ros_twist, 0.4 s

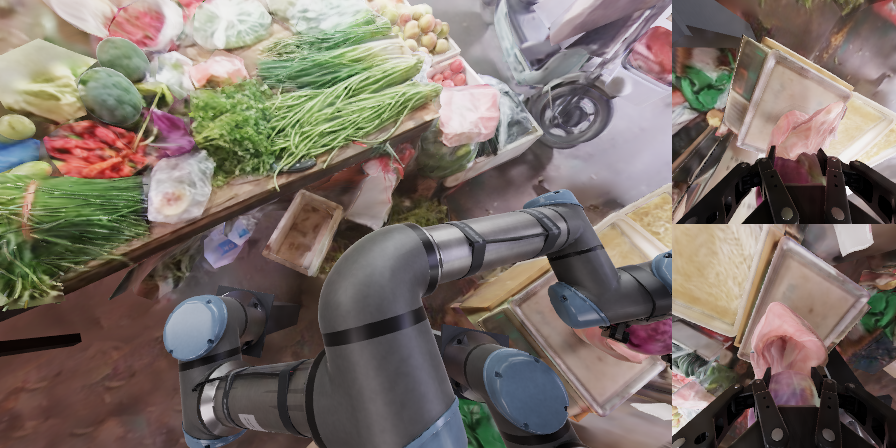R 128 -654 77, 13 35 -93, -94 35 0, 59. L 160 -566 77, -15 -39 -91, 94 -35 0, 58. Camera 89 5 766, 27 11 -96, 16 -98 -6

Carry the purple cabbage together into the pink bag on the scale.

right_twist: {linear: {x: -0.011, y: -0.010, z: -0.053}, angular: {x: 0.00, y: 0.00, z: 0.00}}
right_gripper: {position: 0.058}
left_twist: {linear: {x: -0.009, y: -0.011, z: -0.052}, angular: {x: 0.00, y: 0.00, z: 0.00}}
left_gripper: {position: 0.058}
